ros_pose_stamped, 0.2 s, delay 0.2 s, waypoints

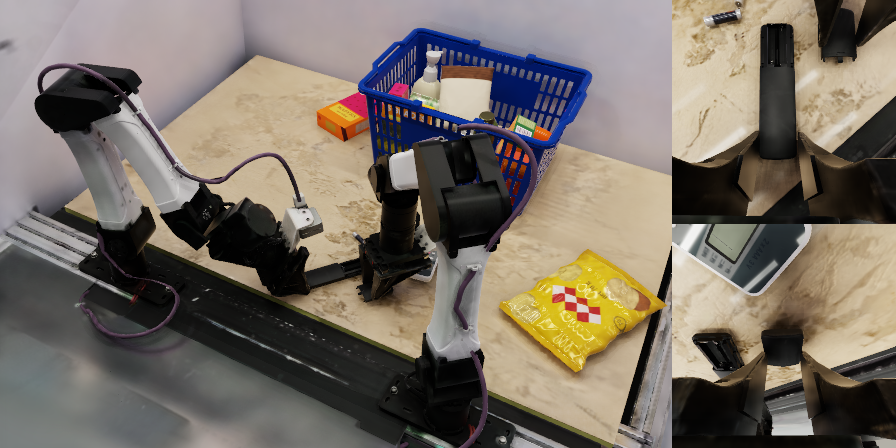R 178 -96 24, 0 0 -100, -63 -78 0, 37. L 134 28 19, 63 -52 -57, -64 -77 -1, 38. Camera -598 -443 950, 65 35 -68, 48 -88 0
right_pose: {position: {x: 0.1782, y: -0.0965, z: 0.0238}, orientation: {x: 0.942, y: -0.335, z: -0.001, w: 0.000}}
right_gripper: {position: 0.0373}
left_pose: {position: {x: 0.1335, y: 0.0276, z: 0.0190}, orientation: {x: 0.833, y: -0.303, z: 0.436, w: 0.154}}
left_gripper: {position: 0.0382}

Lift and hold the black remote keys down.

right_pose: {position: {x: 0.1746, y: -0.0989, z: 0.0164}, orientation: {x: 0.940, y: -0.342, z: -0.006, w: 0.008}}
right_gripper: {position: 0.0000}
left_pose: {position: {x: 0.1336, y: 0.0274, z: 0.0191}, orientation: {x: 0.836, y: -0.304, z: 0.431, w: 0.152}}
left_gripper: {position: 0.0000}
